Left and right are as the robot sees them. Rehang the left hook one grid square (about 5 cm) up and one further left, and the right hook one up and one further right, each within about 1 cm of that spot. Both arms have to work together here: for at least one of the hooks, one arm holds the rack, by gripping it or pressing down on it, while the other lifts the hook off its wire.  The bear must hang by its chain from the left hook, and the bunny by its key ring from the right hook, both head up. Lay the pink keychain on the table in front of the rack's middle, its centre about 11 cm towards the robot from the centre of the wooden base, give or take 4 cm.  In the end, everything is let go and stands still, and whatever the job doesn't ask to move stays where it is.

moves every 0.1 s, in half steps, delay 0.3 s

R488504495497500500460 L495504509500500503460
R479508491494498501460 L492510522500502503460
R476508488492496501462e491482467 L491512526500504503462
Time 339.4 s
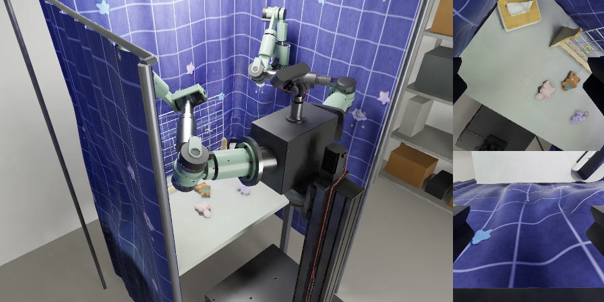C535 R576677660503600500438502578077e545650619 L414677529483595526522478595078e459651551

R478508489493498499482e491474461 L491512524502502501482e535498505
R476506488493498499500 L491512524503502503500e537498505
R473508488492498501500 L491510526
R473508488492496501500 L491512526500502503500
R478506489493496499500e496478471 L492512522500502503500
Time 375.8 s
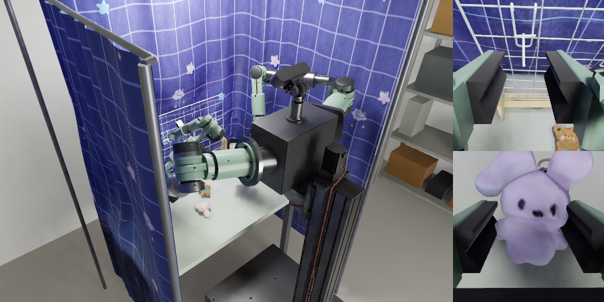C535 R528790613488591539592496538047e543647620 L443717595452561563578497563029e436720517

R473438517531486515490e490520474
R476442517531488515490
R474442515533488514490
R474442515533488514490e492534472
R474440515533486517490e493544489
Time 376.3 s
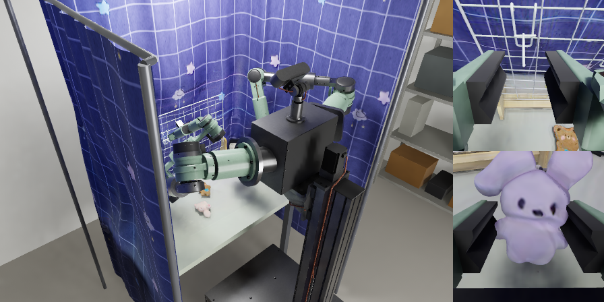C535 R521773619470573562588495547047e540646607 L443717595452561563578497563029e436720517

R479442516531488515490
R476440514533488514490
R474440515533488514490e496540489
R474440515533486514490e500548510
R475438521531488515490
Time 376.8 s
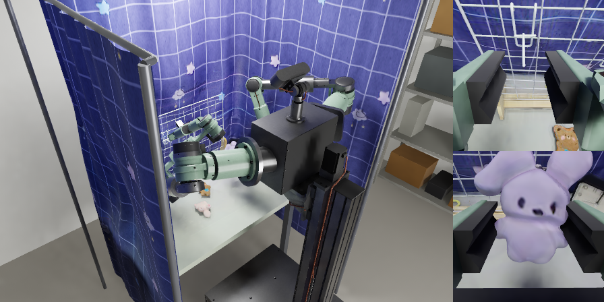C535 R514757623454546576583492555047e537653597 L443717595452561563578497563029e436720517

R472432521531488515490
R470428524528490513490e502512520
R470430527522492511490e504502539
R472436534511496506490
R472440534
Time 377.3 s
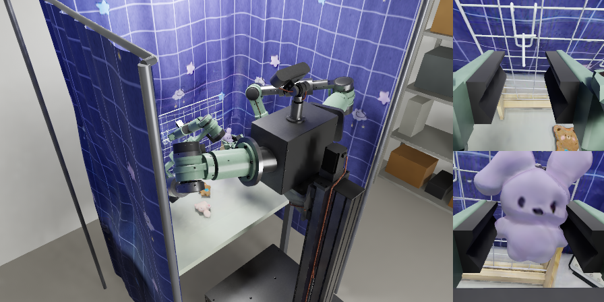C535 R507740628441516579578485561047e537659595 L443717595452561563578497563029e436720517

R482462522e508472538
R494488508e506502528
hold
hold
hold
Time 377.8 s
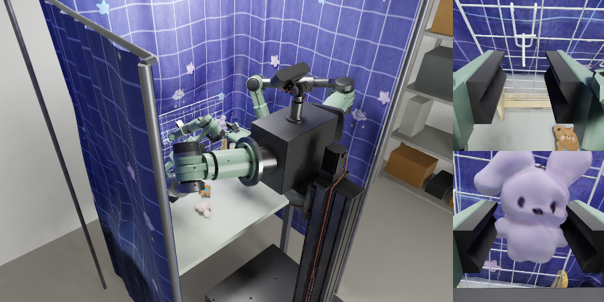C535 R500726635438508578577483562047e538653603 L443717595452561563578497563029e436720517

R503510505
R504518514
R504522517e510540542
R500522518e512542551
R501524521
R498522522
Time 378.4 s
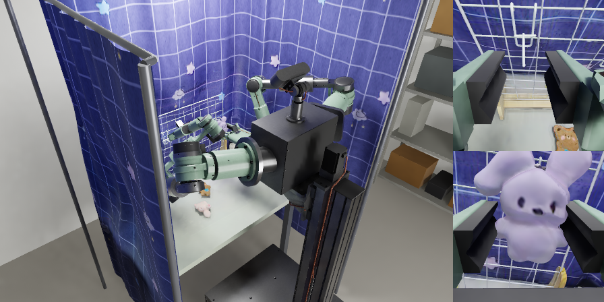C535 R501729636438508578576483562047e539656606 L443717595452561563578497563029e436720517

R497516516e511526530
R494518511e512532533
R492524509
R489526507
R489526507
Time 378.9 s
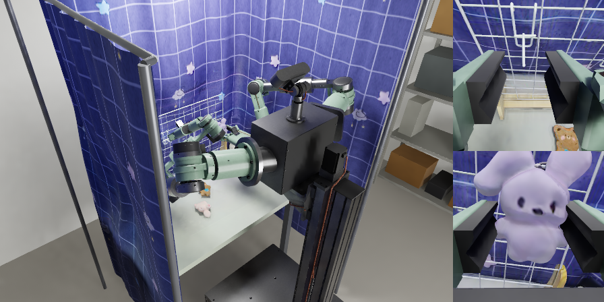C535 R501734641438508578576483562047e541663615 L443717595452561563578497563029e436720517

R492518506e509528520
R491512508e511526527
R490512515
R490512515
R490512515
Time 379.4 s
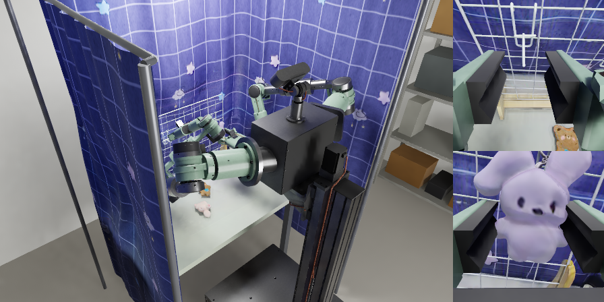C535 R498740642438508578576483562047e543669619 L443717595452561563578497563029e436720517

R490510512e509516518
R491508511e510518519
R494510511
R496506507
R495504506
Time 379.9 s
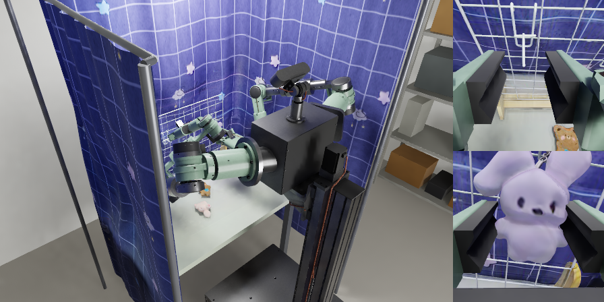C535 R495742646438508578576483562047e545672622 L443717595452561563578497563029e436720517

R494502508
R495502509e509510515
R495502506e509512518
R496504507
R495502506
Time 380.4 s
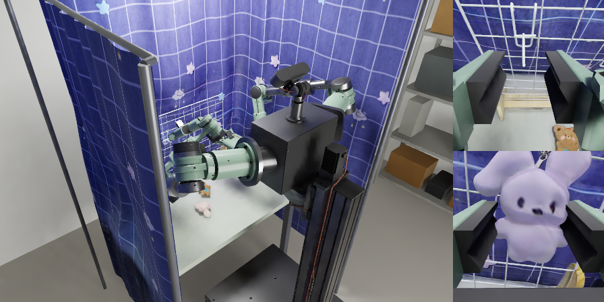C535 R494744648438508578576483562047e546673624 L442717595452561563578497563029e436720517

R496500505
R496502505
R496502505
R498502506e507510511
R498500506e508510512
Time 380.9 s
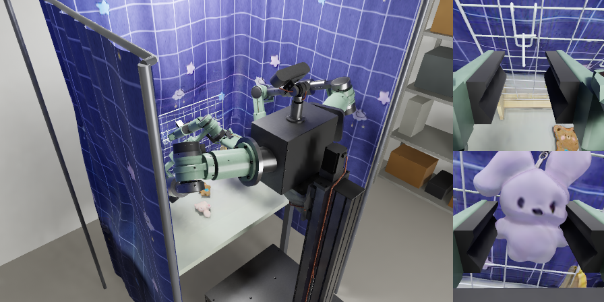C535 R493744649438508578577483562047e547674627 L442717595452561563578497563029e436720517

R499502504
R497502503
R496502505
R496500505
R497500503
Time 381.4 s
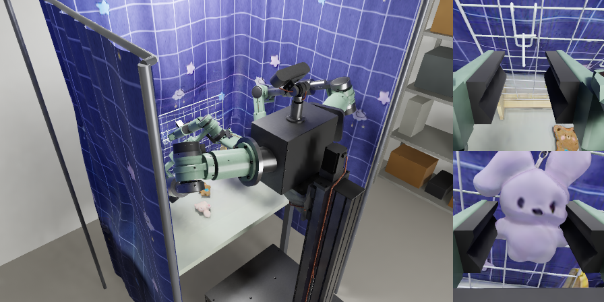C535 R492744651438508578577483562047e548675628 L442717595452561563578497563029e436720517

R497502503
R497502503e506510508
R497500503e507510511
hold
hold
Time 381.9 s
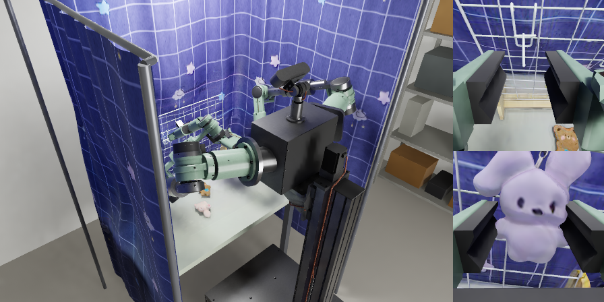C535 R491745651438508578576483562047e548675629 L442717595452561563578497563029e436720517

hold
hold
R500500500502500501530 L500500500500500500540
R500500500502500501530 L500500500500500500540
R500500500500500500524 L500500500500500500537
R500500500500500500507 L500500500500500500518
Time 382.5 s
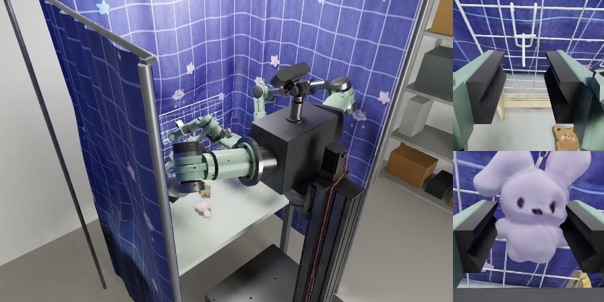C535 R491745652438508578577483562049e549675630 L442717595452561563578497563034e436720517

L500500500500500500506
hold
hold
hold
R508500491
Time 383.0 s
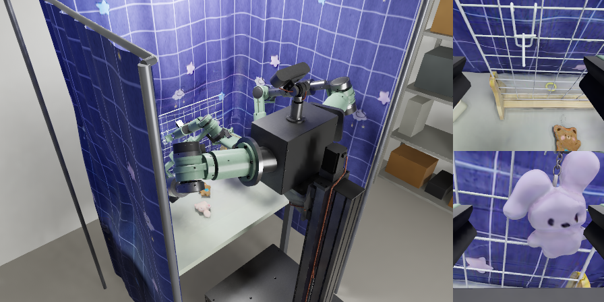C535 R491745652439508578577483562075e549676630 L442717595452561563578497563074e436720517

R515500481
R518502478
R518502478
R519500477
R518500476
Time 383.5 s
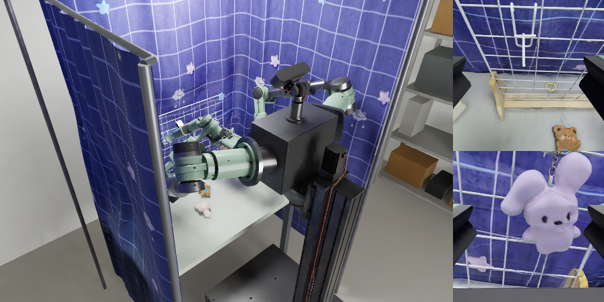C535 R493744650438507578577483562075e549677629 L442717595452561563578497563074e436720517

R516502477
R517502480
R515492481
R514484483e504504508
R514482486e507502511
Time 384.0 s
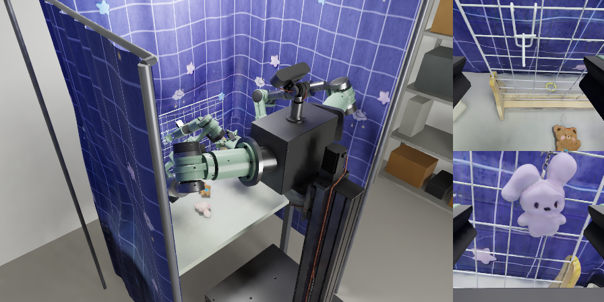C535 R497745644438507578577483562075e548680627 L442717595452561563578497563074e436720517

R514482486497502500500
R516482484
R516480484
R510486488
R511486496496502499500
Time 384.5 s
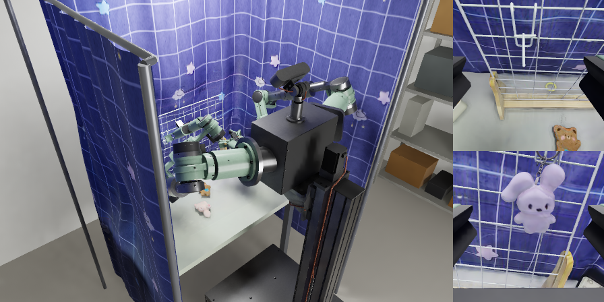C535 R501741639439508579577483562075e549680628 L442717595452561563578497563074e436720517

R517482501490504500500
R520478504490506500500e510490526
R520480504490508500500e511494525
R520482504490508500500
R513488503494504501500
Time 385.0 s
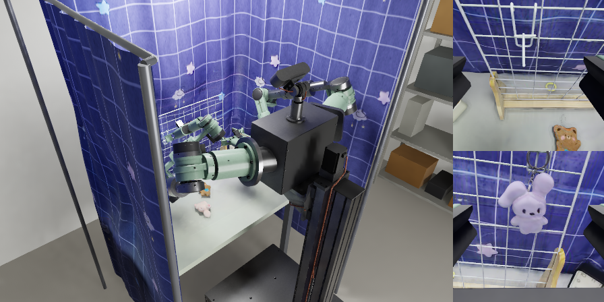C535 R505736637440512579578486561075e549678629 L442717595452561563578497563074e436720517

R512488505494504501500
R516486506490506500500
R516486506490506500500
R515488507492504501500
R513488506493504499500
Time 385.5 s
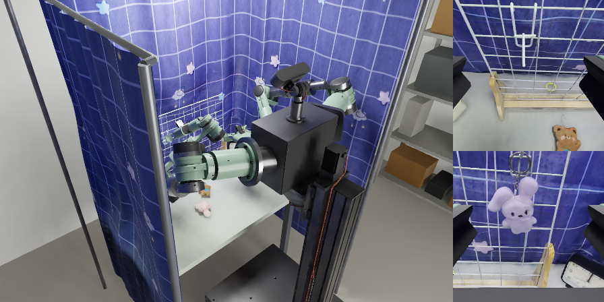C535 R510733638445518581581490558075e551676634 L442717595452561563578497563074e436720517

R511488506493506499500
R509492505494504501500
R509494505496502499500
R507492504496504499500e499482502
R507492504494504501500e497482500
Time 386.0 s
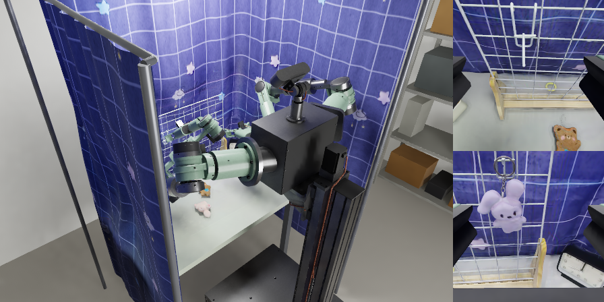C535 R513730639448525582584494554075e552673637 L442717595452561563578497563074e436720517

R506492502
R506494502497502500500
R506496502
R506496502497502500500
R506496502
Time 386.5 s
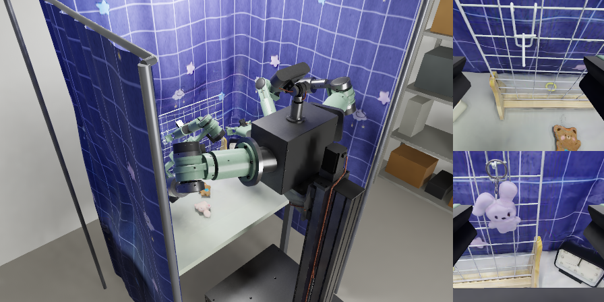C535 R515728640450528582585496553075e553670639 L442717595452561563578497563074e436720517

R503496503497502500500
R503496503e499484502
R504496501497502500500e497484500
R504496501
R503498503497502500500
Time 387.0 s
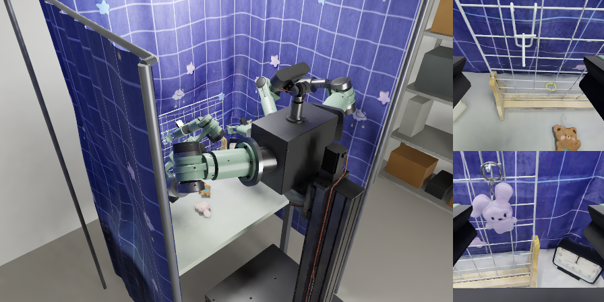C535 R516727641452530582586498551075e553669640 L442717595452561563578497563074e436720517

R503496503
R504496501
R504498501498502499500
R503498503
R503496503497502500500e499484502 Le508506499
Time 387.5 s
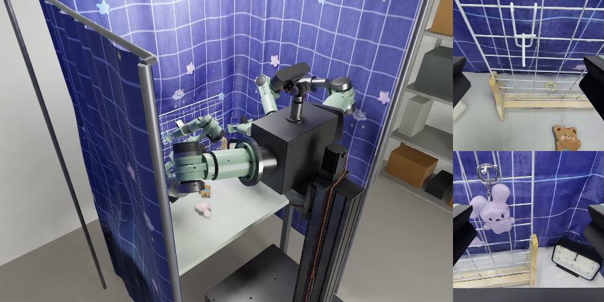C535 R517726641453531582586498550075e553667640 L442717595452561563578497563074e436720517

R504496501e499482502 Le508506499
hold
hold
hold
hold
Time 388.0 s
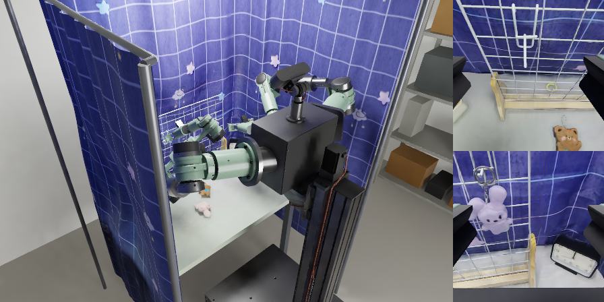C535 R518725642454533583587499549075e553664641 L442717595451561563578497563074e436720517

hold
L506504505498502499500e502498501
L525520520493508499500e504494508
L548544537486514501500e506488515
L569568549480518502500e511482522
L583592553473520501500e514478527
L590614548469522500500e517472532
L588632538466518498500e519470534
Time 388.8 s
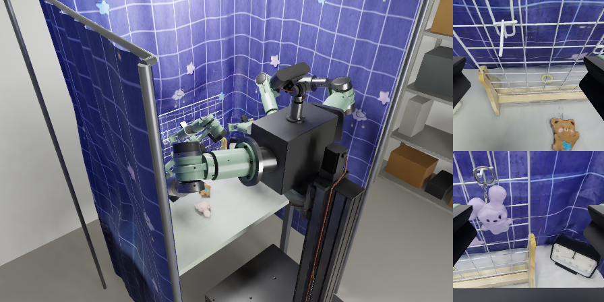C535 R518725642454533583587499549075e553664641 L449724600455565561582502558074e437719519

L579646524464512494500e522466536
L568648509462506489500e522464536
L547644497462498489500e525462536
L529634490468490489500e526462534
L515618489473484488500e526462532
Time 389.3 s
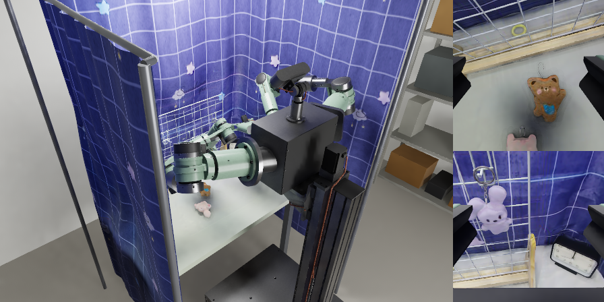C535 R518725642454533583587499549075e553664641 L471758610466583544590514542074e442711527

L501598493479476488500e526464529
L490576502485472487500e525466526
L482558509492472488500e523470522
L482542516498472490500e519472518
L482528519499476492500e519478515
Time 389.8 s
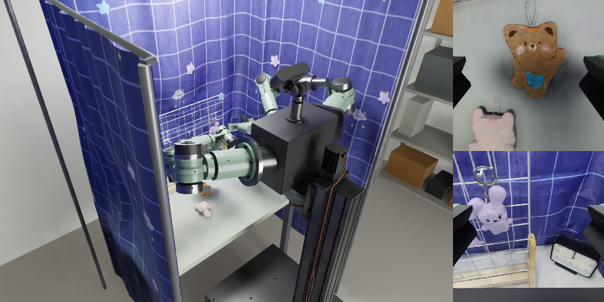C535 R518725642454533583587499549075e553664641 L475790608473595516585516551074e449702535

L485514519499482494500e517484511
L491506511501490498500e511490506
L499502504e503496503
hold
hold
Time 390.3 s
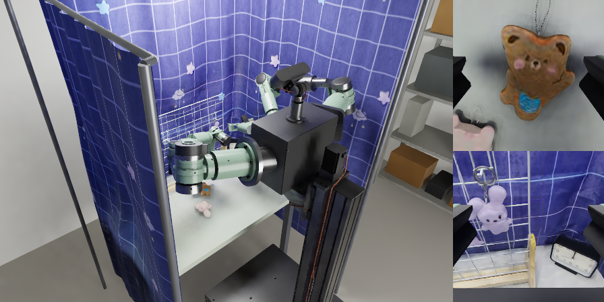C535 R518725642454533583587499549075e553664641 L470799612477597508573511567074e453696539

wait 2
L502512501498498499500
L503524503
L506528502501498498500
L507528501
L504530501500498500500
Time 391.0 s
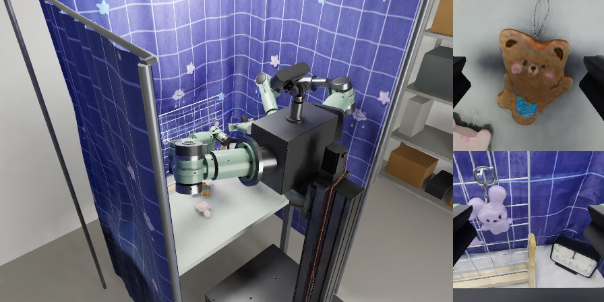C535 R518725642454533583587499549075e553664641 L470800613477597508572511568074e455696540

L504528501
L503528500
L501530498
L500530500e523504501
L500528500e527504502
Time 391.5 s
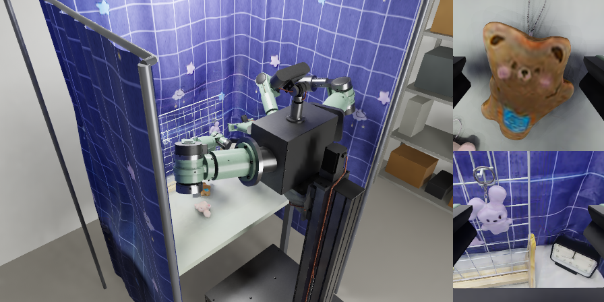C535 R518725642454533583587499549075e553664641 L471808613478597509571510569074e460700539

L499528502
L500528500
L504516498
L503504500
L500500500500498500478
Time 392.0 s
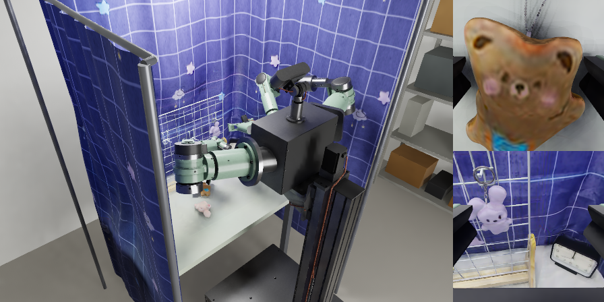C535 R518725642454533583587499549075e553664641 L471815613478597509571510569074e466703539

L500500500500498500478
L500500500500500500483
L500500500500500500492
L500500500500500500492
L500500500500500500492
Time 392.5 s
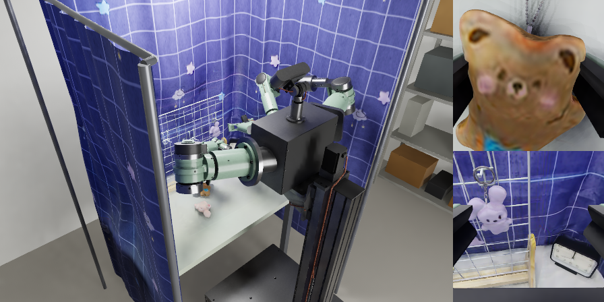C535 R518725642454533583587499549075e553664641 L471817613478597508571510570062e468704538

L498456499
L498408499
L488392495511502509490
L477396487522500518490
L475416477526500522490e417446497
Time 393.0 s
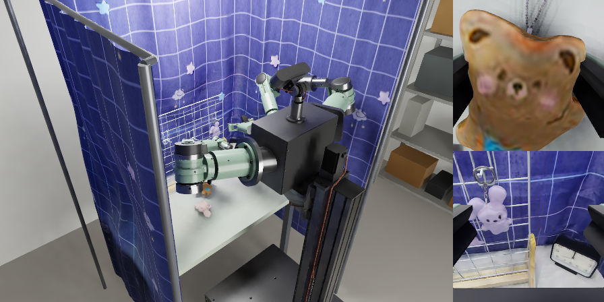C535 R518725642454533583587499549075e553664641 L473811612479597508571510570061e463701539

L472430477529500524490e441458496
L473436476529502524490
L473440476529500524490
L475442474529500524490
L479442475528500523490
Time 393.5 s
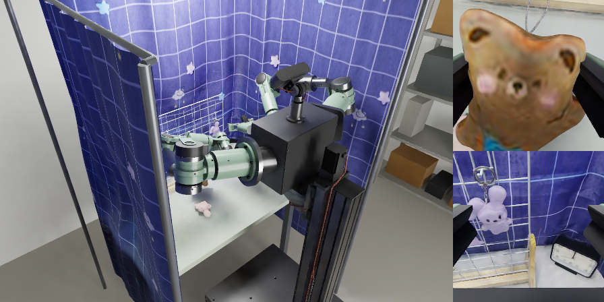C535 R518725642454533583587499549075e553664641 L468788607463589527568506573061e443688539

L478442474528498523490
L479442472528498526490
L480444473528500526490
L482444475529500524490
L482442472529500524490
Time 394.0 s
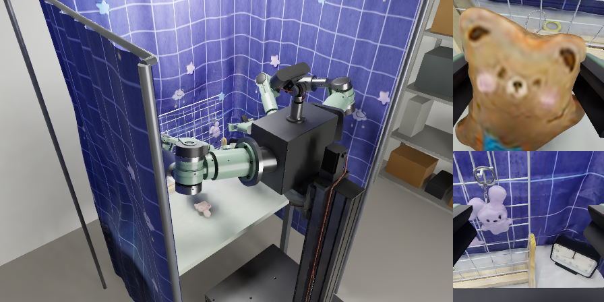C535 R518725642454533583587499549075e553664641 L461772600444568548566501575062e440688538

L483442470528500523490
L482442472528498523490e509544486
L482442472529498524490e507552479
L480444471529498524490
L478438474528498523490
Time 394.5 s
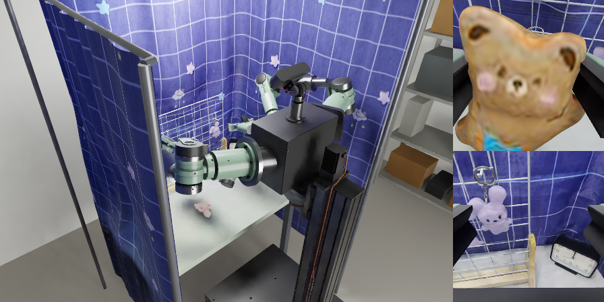C535 R518725642454533583587499549075e553664641 L456757593432539562565495575062e443692538

L475430487525500520490e489520485
L473426496522500518490e477512484
L468434510514498509490
L470440527
L483464520
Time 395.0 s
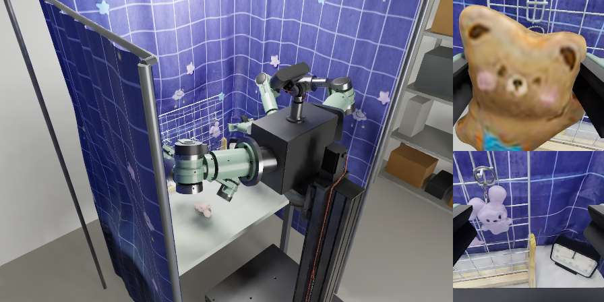C535 R518725642454533583587499549075e553664641 L451740588426508567567490574062e444700535

L495488506
hold
hold
L492508506
L486514514
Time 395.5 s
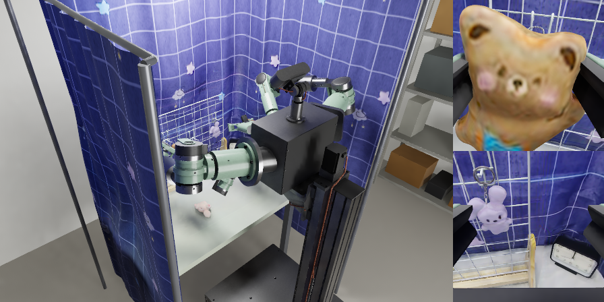C535 R518725642454533583587499549075e553664641 L445730591425503567566488574062e439695535

L490510510
L491510511
L487516515e490516487
L486520517e489520485
L490516512
L492518509
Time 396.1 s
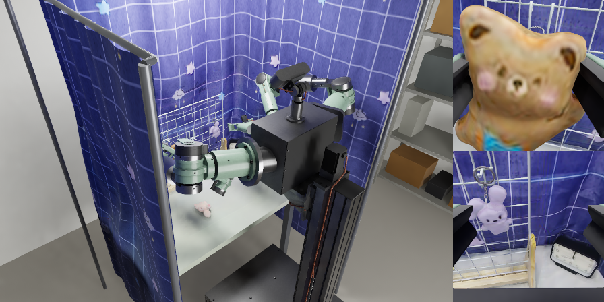C535 R518725642454533583587499549075e553664641 L443733594426504567566489574062e438695535

L491524508
L491526508
L492524506
L493518505e496520486
L490512510e493516486
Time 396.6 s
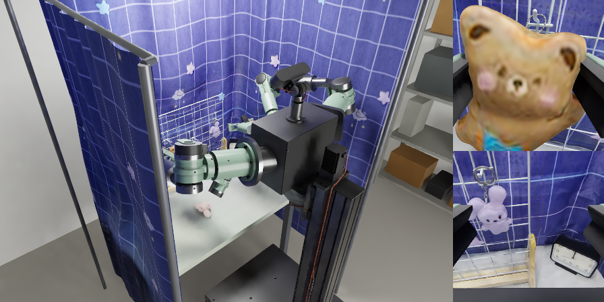C535 R518725642454533583587499549075e553664641 L441738597426504567566489574062e437699532

L487512513
L486510514
L487508513
L487506513
L490506512
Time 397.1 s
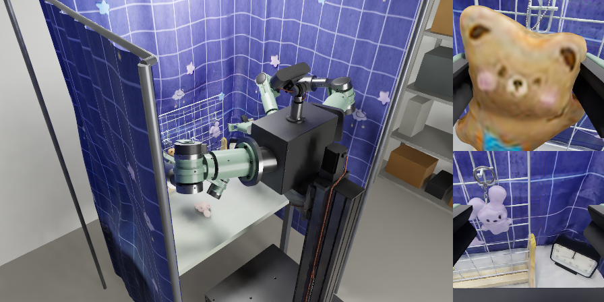C535 R518725642454533583587499549075e553664641 L438743599426504567566489574062e436701530

L494504508
L494502508
L492502509e494508492
L491502508e494508492
L493504505
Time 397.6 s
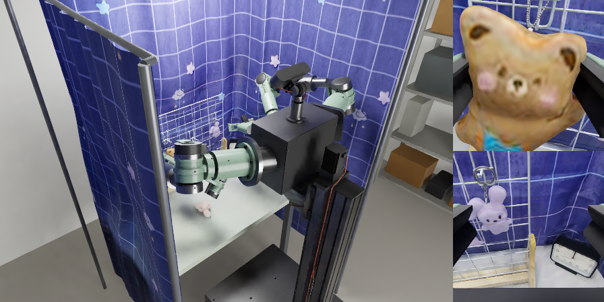C535 R518725642454533583587499549075e553664641 L436744602426504567566489574062e435701530

L495502506
L495502506
L495502506
L495500506
L496500505
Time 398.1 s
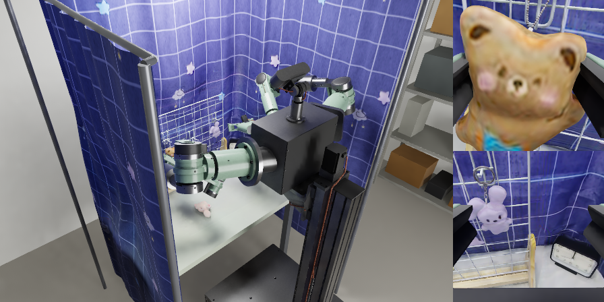C535 R518725642454533583587499549075e553664641 L434745604426504567566489574062e434702529

L496500505
L496502505
L495500503
L496500502
L497500503
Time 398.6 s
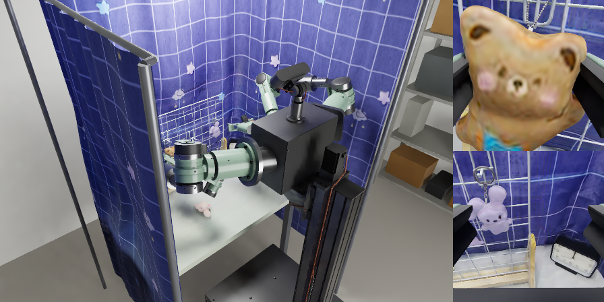C535 R518725642454533583587499549075e553664641 L433745606426504567566489574062e434702529

L496500505
L496502505e497508495
L497502503e498508493
L497502503
L497500503
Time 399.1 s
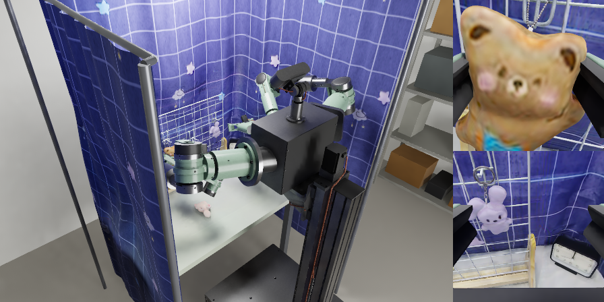C535 R518725642454533583587499549075e553664641 L432745607426504567566489574062e433701529

L497500503
hold
hold
hold
hold
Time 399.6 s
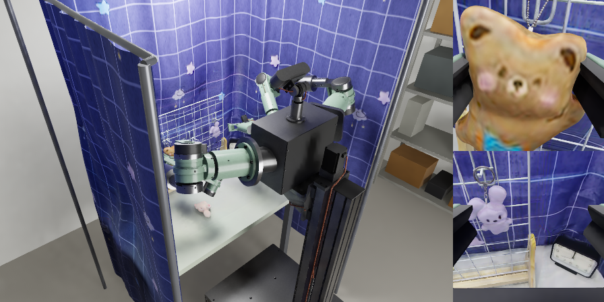C535 R518725642454533583587499549075e553664641 L432746607426504567566489574062e433702529

L500500500500500500515
L500500500500500500515
L500500500500500500513
L500500500500500500505
hold
hold
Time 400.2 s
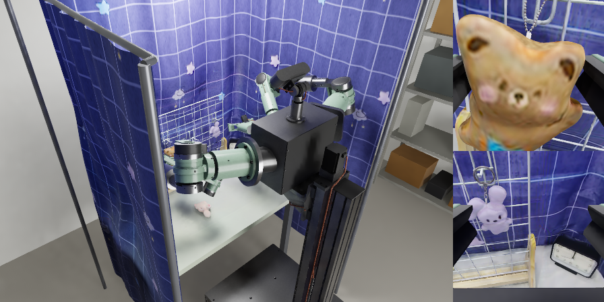C535 R518725642454533583587499549075e553664641 L432746607426504567566489574072e433702529

hold
L508500491
L516500484
L522500482
L524500481
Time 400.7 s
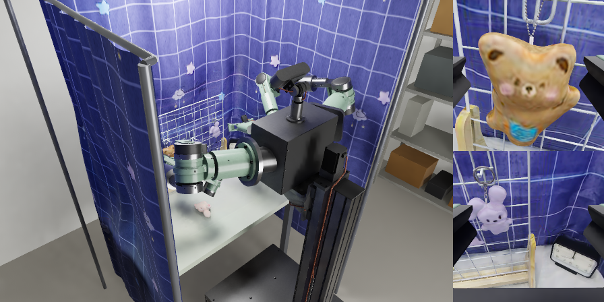C535 R518725642454533583587499549075e553664641 L432746607426504567566489574074e433702529

L522500482
L521500481
L521502481
L520502482
L537472468
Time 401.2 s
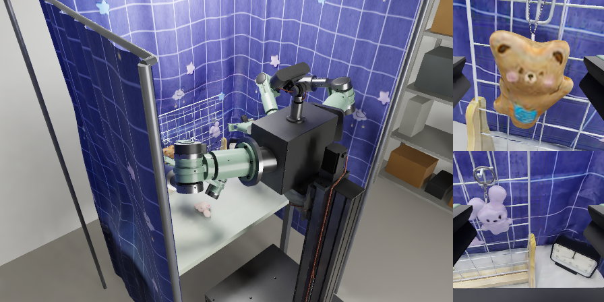C535 R518725642454533583587499549075e553664641 L436745602426503567566489574074e435704529

L554444454
L559434450
L558432452
L533462473
L511490493
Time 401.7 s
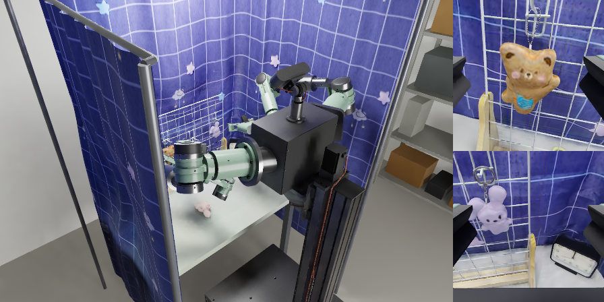C535 R518725642454533583587499549075e553664641 L446738593426504567566489574074e439705530

hold
hold
L498508499496498499500e500502497
L493534499483496496500e496510492
L488566498466494490500e490518484
L488598493454492483500e486528476
